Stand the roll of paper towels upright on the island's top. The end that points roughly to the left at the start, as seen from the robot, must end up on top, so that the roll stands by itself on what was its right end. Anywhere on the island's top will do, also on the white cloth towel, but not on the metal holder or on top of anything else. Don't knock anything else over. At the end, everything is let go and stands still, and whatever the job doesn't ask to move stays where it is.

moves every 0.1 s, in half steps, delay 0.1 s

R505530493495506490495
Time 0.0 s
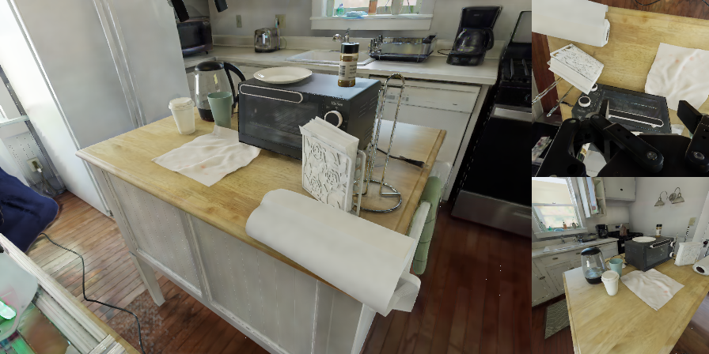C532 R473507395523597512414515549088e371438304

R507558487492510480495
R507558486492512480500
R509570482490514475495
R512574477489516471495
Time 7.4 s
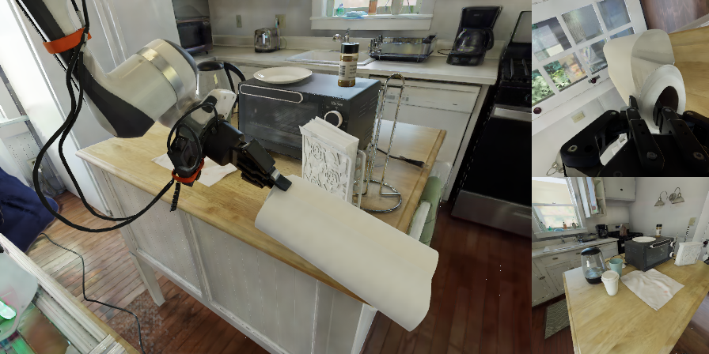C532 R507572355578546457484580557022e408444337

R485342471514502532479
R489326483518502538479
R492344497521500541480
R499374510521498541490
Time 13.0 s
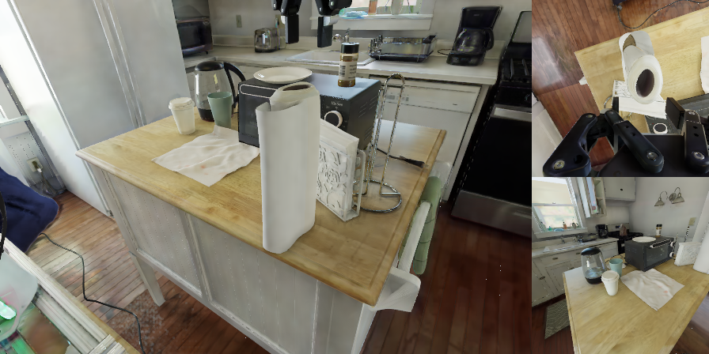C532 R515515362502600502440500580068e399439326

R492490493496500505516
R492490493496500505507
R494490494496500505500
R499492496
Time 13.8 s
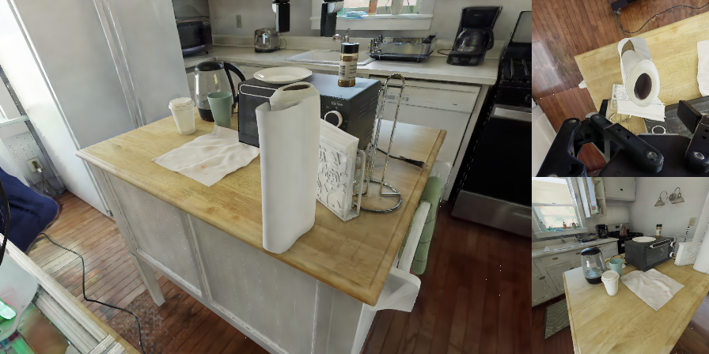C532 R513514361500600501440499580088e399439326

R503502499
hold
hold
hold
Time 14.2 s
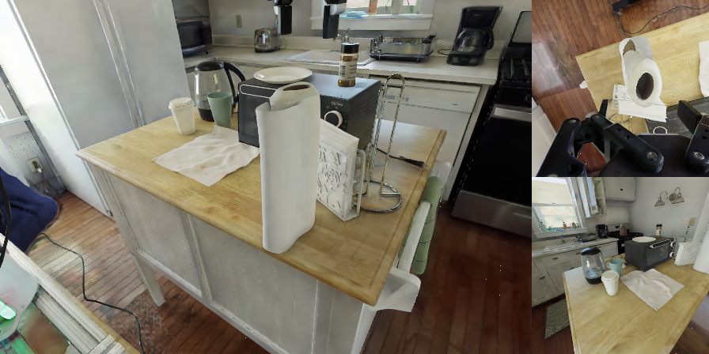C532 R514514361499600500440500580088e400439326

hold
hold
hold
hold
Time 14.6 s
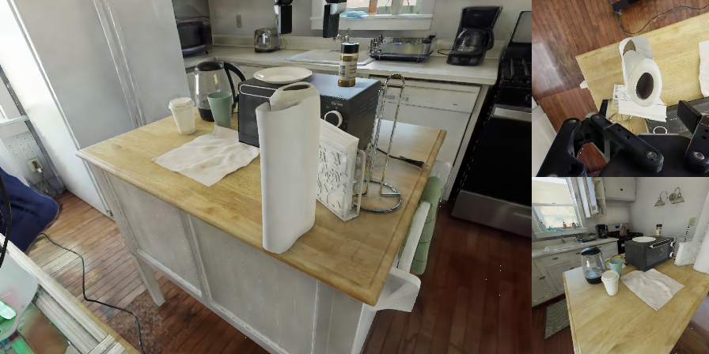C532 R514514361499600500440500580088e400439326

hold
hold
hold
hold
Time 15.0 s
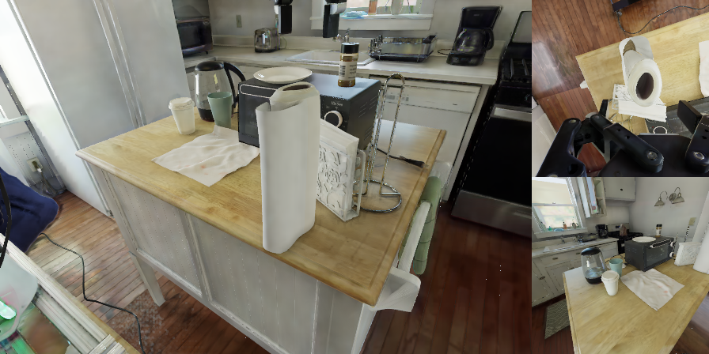C532 R514514361499600500440500580088e400439326

hold
hold
hold
hold
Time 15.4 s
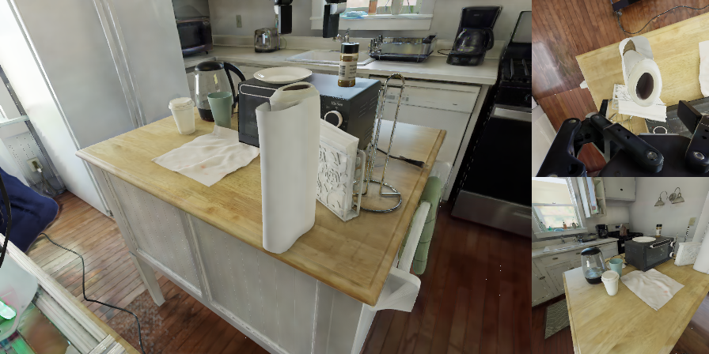C532 R514514361499600500440500580088e400439326

done
